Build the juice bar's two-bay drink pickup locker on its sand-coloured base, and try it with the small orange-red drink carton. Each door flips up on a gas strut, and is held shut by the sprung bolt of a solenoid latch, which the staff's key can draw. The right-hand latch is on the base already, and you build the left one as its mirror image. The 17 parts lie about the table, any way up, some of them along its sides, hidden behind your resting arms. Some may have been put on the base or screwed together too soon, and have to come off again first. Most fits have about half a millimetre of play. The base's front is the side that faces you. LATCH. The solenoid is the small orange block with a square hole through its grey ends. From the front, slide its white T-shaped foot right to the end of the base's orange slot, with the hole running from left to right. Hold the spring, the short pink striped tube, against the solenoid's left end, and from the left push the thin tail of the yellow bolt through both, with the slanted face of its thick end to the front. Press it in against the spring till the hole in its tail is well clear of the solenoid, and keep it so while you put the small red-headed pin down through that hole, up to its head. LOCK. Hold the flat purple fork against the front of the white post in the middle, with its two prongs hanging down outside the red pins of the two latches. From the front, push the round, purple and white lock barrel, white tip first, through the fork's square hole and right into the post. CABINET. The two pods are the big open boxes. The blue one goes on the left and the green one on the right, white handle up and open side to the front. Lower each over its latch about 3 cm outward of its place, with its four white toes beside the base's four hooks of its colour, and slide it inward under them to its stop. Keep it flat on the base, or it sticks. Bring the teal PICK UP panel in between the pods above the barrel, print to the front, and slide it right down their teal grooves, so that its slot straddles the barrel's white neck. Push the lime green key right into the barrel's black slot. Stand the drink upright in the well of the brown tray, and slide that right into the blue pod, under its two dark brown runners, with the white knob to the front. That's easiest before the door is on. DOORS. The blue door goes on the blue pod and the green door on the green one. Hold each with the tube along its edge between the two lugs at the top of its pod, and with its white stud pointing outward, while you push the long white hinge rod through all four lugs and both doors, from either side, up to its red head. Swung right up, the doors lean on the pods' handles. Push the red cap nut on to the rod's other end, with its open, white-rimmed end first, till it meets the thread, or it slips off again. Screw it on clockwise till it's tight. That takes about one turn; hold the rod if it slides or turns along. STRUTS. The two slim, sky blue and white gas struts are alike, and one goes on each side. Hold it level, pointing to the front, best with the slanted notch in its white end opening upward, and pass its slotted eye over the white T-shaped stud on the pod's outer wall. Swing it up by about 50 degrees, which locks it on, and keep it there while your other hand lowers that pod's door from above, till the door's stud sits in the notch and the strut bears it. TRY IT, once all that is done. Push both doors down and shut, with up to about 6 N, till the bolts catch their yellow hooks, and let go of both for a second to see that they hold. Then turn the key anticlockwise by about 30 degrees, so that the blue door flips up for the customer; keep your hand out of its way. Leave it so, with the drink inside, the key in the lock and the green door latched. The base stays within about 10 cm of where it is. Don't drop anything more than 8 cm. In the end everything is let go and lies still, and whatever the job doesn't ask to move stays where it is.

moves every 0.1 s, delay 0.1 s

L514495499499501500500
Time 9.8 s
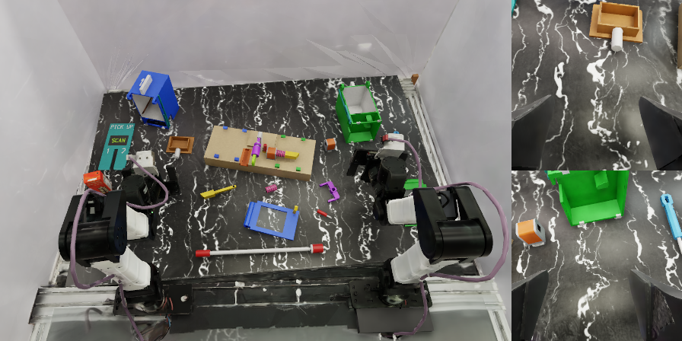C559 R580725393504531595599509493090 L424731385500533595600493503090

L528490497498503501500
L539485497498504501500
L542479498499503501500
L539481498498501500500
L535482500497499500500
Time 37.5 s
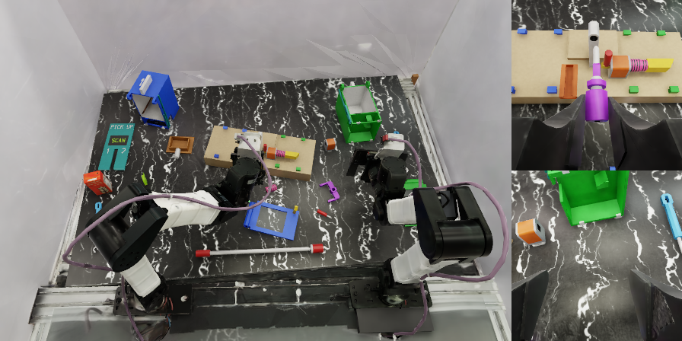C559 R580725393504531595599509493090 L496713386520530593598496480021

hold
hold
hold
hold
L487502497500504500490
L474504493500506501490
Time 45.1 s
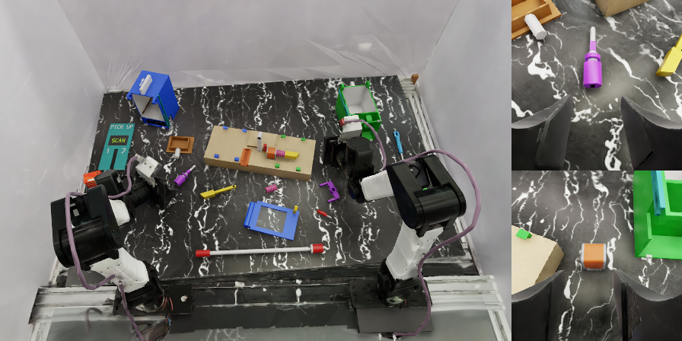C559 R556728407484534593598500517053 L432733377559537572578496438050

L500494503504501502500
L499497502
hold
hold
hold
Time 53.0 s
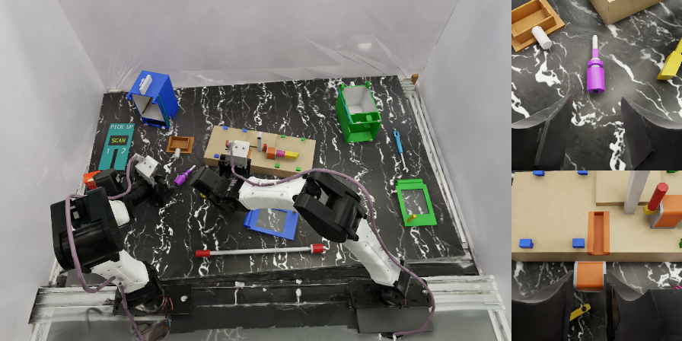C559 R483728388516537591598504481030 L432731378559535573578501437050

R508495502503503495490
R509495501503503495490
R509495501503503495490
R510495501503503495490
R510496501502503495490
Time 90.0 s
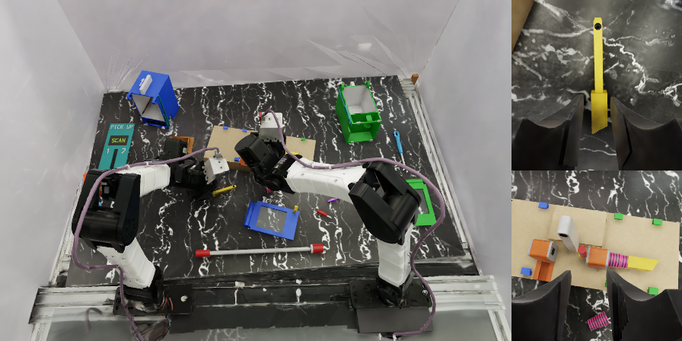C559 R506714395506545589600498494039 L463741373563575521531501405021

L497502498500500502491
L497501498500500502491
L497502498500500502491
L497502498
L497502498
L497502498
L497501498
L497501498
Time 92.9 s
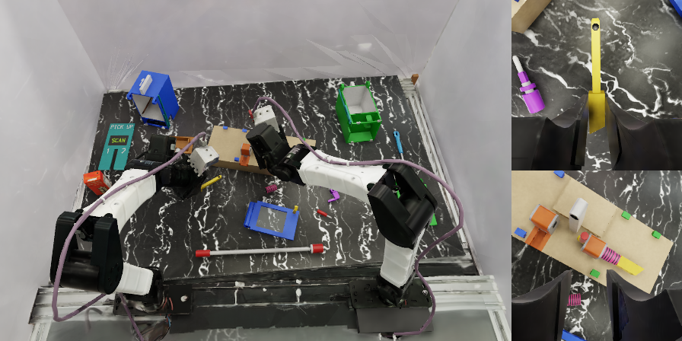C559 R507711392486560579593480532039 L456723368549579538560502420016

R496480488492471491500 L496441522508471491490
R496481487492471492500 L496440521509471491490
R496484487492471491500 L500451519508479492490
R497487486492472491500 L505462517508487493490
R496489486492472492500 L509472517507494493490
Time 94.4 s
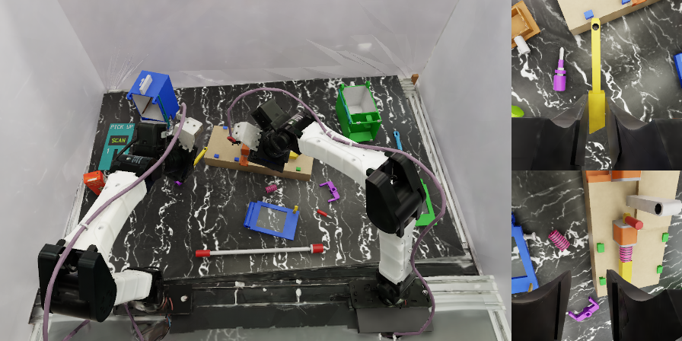C559 R508715383469591528520478595039 L453704374537572559584501446016

R498525485488472491500
R498525484488472491500
R497524483488474492500 L498501500
R497517484490479495500 L498501500
R497514484491481496500
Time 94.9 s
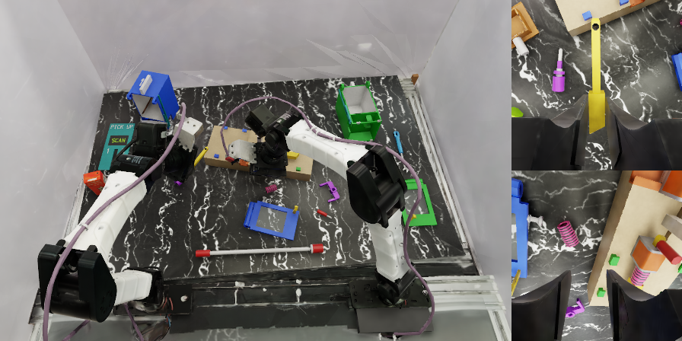C559 R508724381476596512493486599039 L453704374537572559584501446016

R497511485492483497500
R496511486492484497500
R496510487492488498500
R496510487492489498500
R496509486492489499500
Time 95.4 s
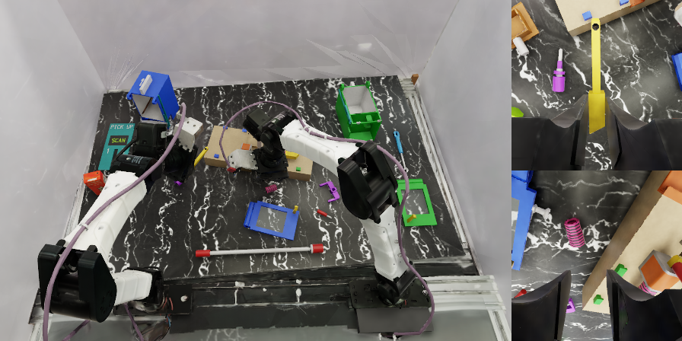C559 R509729380481598504478492597039 L453704374537572559584501446016

R495509486492489498500
R495510485492488498500
R495508485493490499500
R495505485494492500500
R494502485494494501500
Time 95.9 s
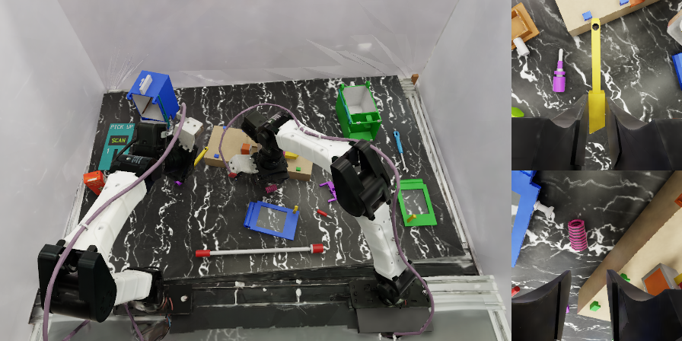C559 R510732380485599499469497595039 L453704374537572559584501446016

R494501486495496501500
R494501486495496501500
R493501487495497502500
R494501488495497502500
R496501492496498502500
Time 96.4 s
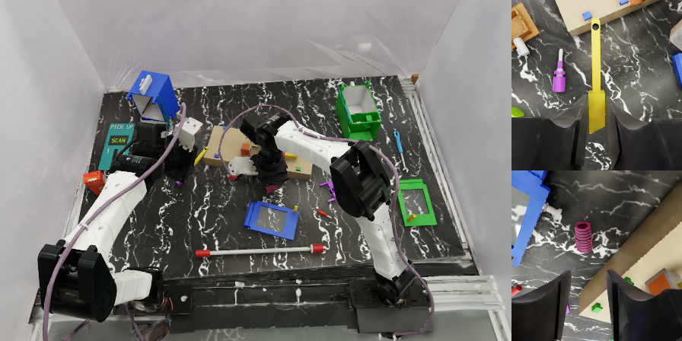C559 R509732378485599496466499594039 L453704374537572559584501446016

R499501496
hold
hold
hold
hold
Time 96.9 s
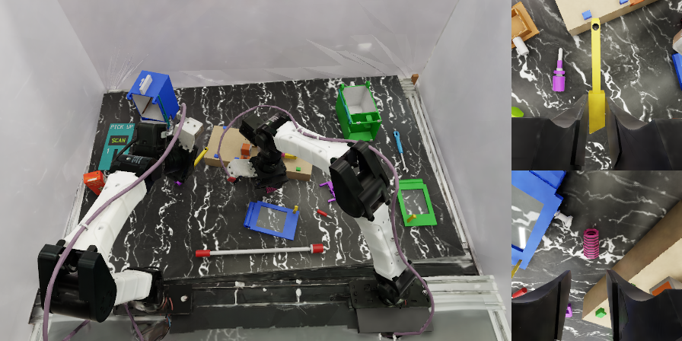C559 R508732376484598493465501594039 L453704374537572559584501446016

hold
R501500501
R500500499
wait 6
R499509499
R498516499501500499500
R498521499
R498521499
R498520500502501499500
R499518502
R499516502502502499500
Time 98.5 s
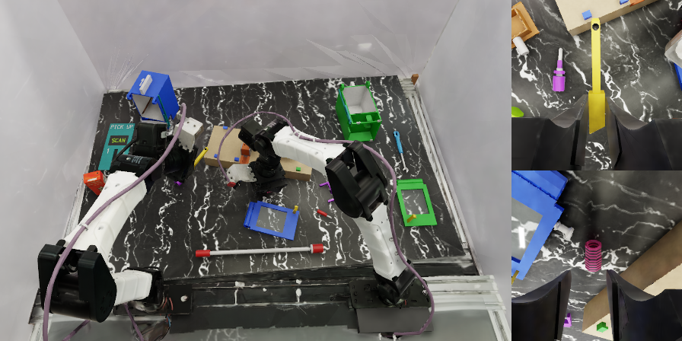C559 R508737375484598493464501593039 L453704374537572559584501446016

R499515502
R500513502
R500513501
R501514501
R501512500
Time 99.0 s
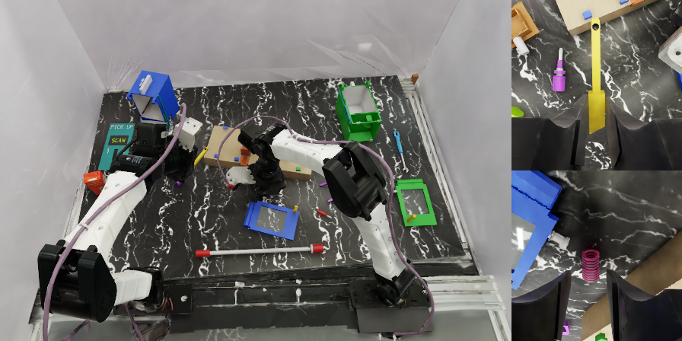C559 R507740376484598494464500593039 L453704374537572559584501446016

R502511500
R502508500
R501507501
R502506500
R502506500
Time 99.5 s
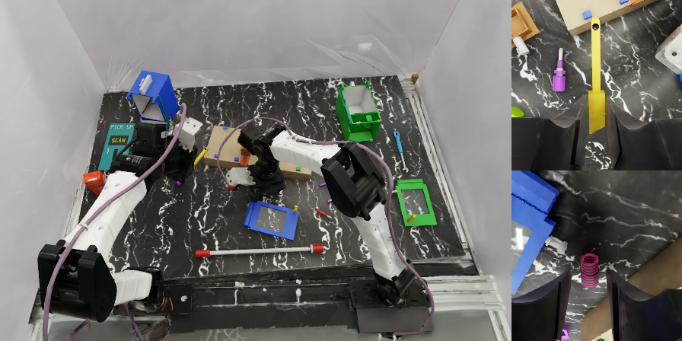C559 R507741376484598494464500593039 L453704374537572559584501446016

R502506500
R502504500501501499469
R501502500501500500469
R501501499500500500478
R502501498499500500490
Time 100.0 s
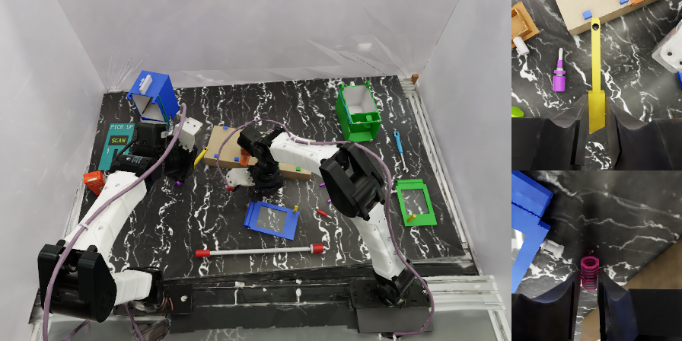C559 R507742376485599495465499594018 L453704374537572559584501446016

R502501498499500500490
R502501498499500500490
R502501498
R502501498
R502501498
R502501498
R502501498
R502501498
R502501498
R502501498
R501501498
R502501498
R502501498
R501501498
R501501498
R501501498
R502501498
R501501498
R501501498
R501487498500500500490 L499503506500506500490
R501473498 L498506513500513501490
R495465503507503500490 L499509518500520501490
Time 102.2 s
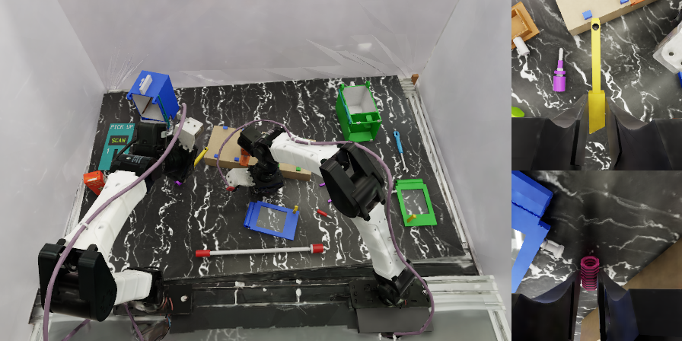C559 R507742376484599496465499594018 L453705375537572558583501445016

R488457508514505501490 L502509518501525500490
R479451516522507504490 L506509515501529499490
R473447523528508506490 L507507513501530498490
R472447528532509507490 L508507512501531498490
R474452530533510507490 L508508511501531498490
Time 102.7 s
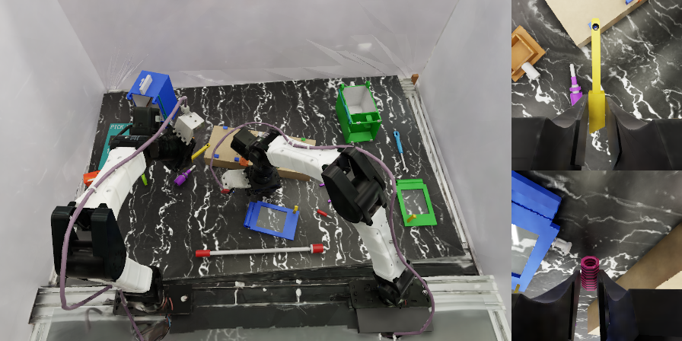C559 R504737375488599506469490595018 L450709384548574547568503426016

R475456531533511507490 L508509509500531498490
R474455532534512507490 L508510507499531498490
R472453533535512509490 L507510506498531498490
R471451534536512509490 L507510504498530497490
R472453533536512510490 L506510503497530497490
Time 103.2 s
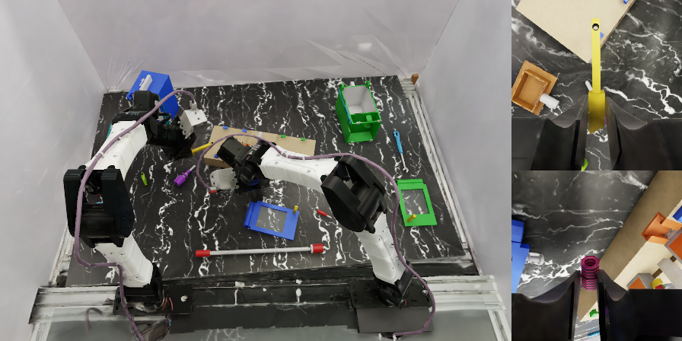C559 R498732379489593535476464590018 L450713393559575530541505409016

R473453533536513510490 L506510501497529497490
R474457532536513510490 L506510501496529497490
R474461531536513510490 L506510499495529496490
R474468530535514509490 L507509497494529496490
R475476529534514508490 L508509495493529496490
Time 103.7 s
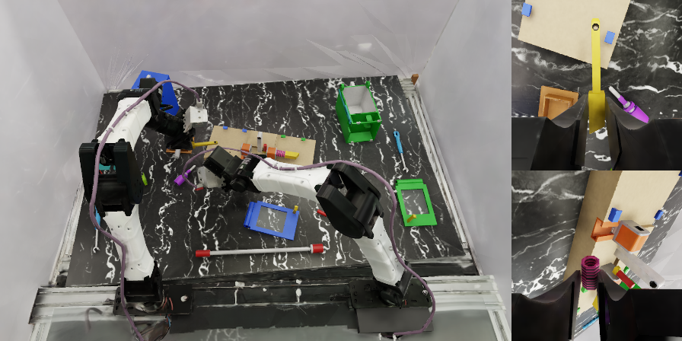C559 R489725386489576564486435575018 L450718403563577511509507401016

R476480528534514507490 L512510491492526496490
R476476528535514509490 L515512487492523496490
R476470527534513510490 L513509480491516496490
R476465525533512510490 L512503477491511496490
R477462523531511510490 L511498478492506496490
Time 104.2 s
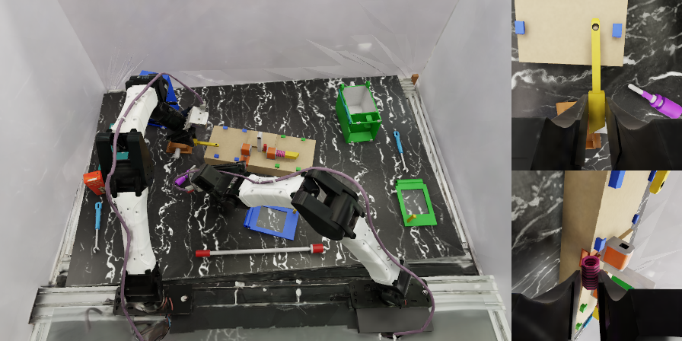C559 R483730391497553585493415553018 L451723407563577493482506402016

R477460522529511510490 L509496482493504496490
R482462519524509510490 L508498484493502497490
R487465517520508510490 L508498485494502497490
R491468515517507510490 L508498487494501497490
R493471516515507509490 L507499490495501497490
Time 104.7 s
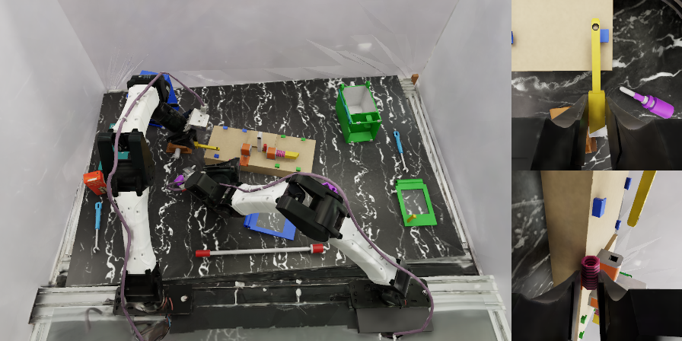C559 R479730395500538593496408538018 L451723405563577490480504402016

R493474515514506509490 L505499493497500497490
R495475515512506508490 L502500496
R496474515511506508490
R497472515510505508490 L499502499
R497472515509505508490 L499502500
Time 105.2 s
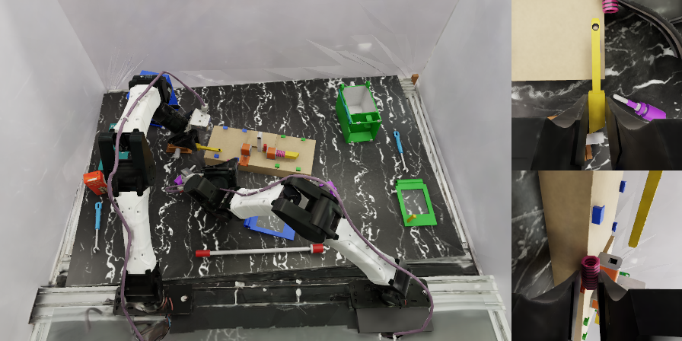C559 R478731395501533595497405533018 L453722402566574487479501402016

R497472515509505509490
R497472514509505509490 L498500501
R497472515509505509490 L499500501
R497472514508505509490 L499499502
R497473514507504509490 L499498503
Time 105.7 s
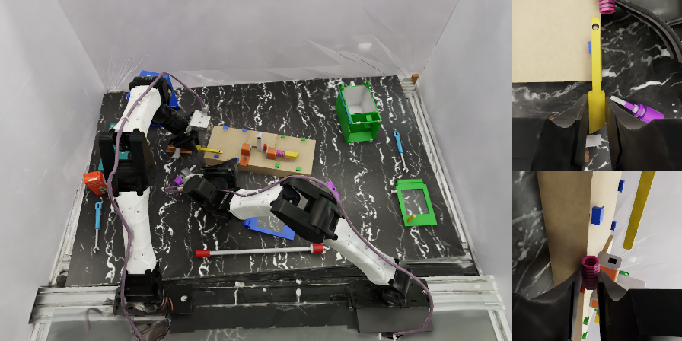C559 R477731395501531595497405531018 L453723402566574486479500402016

R499475513506503509490 L499497503
R500500500500500500490 L500500500500500500490
R500500500
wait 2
R499492498
R498485496
R497478497501500501490
R497471497
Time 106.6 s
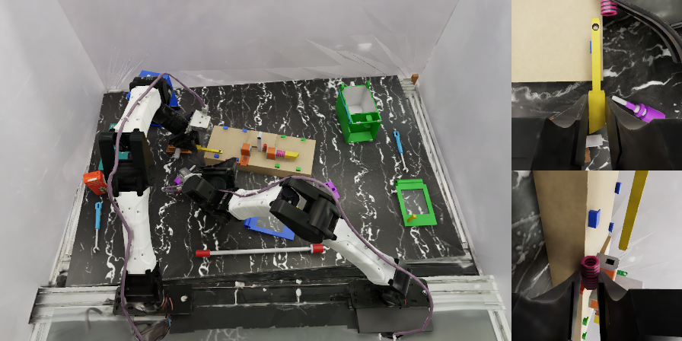C559 R477730395501530595497405530018 L453723402566574486479500402016

R498472497501500502490
R499472501503501504490
R501472504504501506490
R501471507505502507490
R500471506505501508490
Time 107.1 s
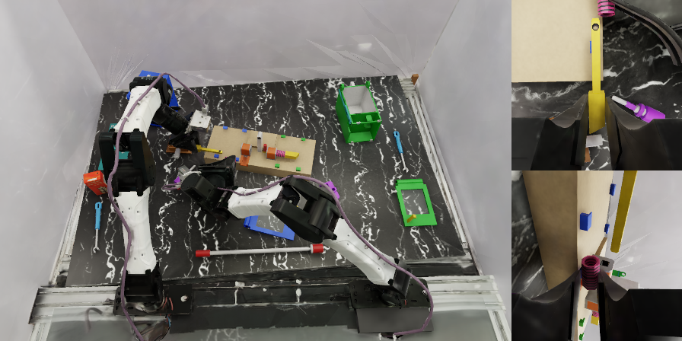C559 R476729396501529596498404530018 L453723402566574486479500402016

R500475505505501507490
R501478506505501508490
R501481507505501508490
R503485507504502507490
R504489504502501504490
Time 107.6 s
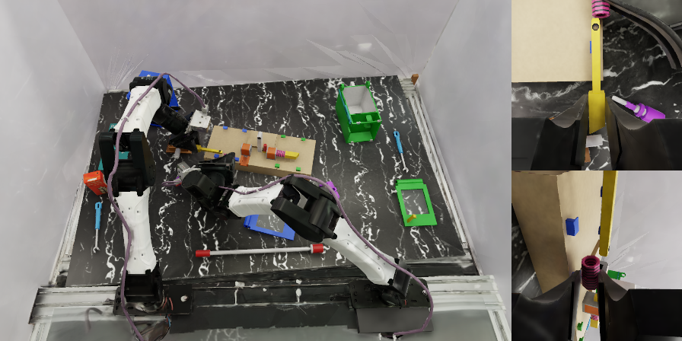C559 R476726399501526597504403526018 L453723402566574486479500402016

R501492498
R498492494
R498493494
R498494493
R498494493
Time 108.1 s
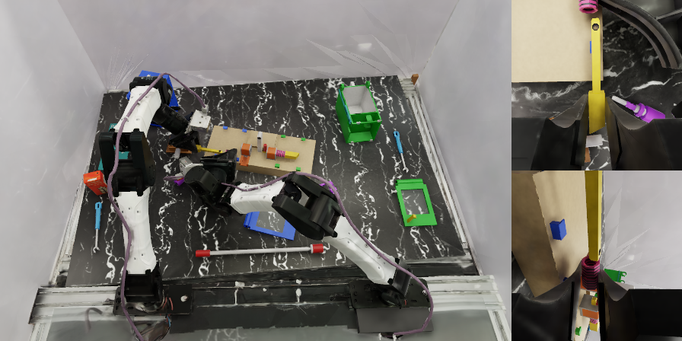C559 R477726400502525597505403525018 L453723402566574486479500402016

R498494494
R499494495
R500494496
R499493497
R498494498
R498497498
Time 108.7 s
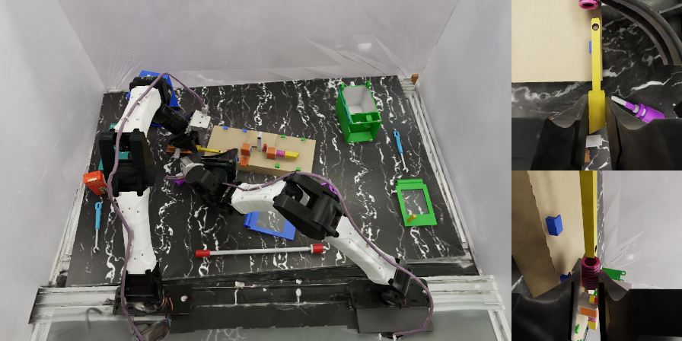C559 R478724400502525597506403525019 L453723402566574486479500402016

R499501498
R499503498
R499503498
R500503499
R501503500
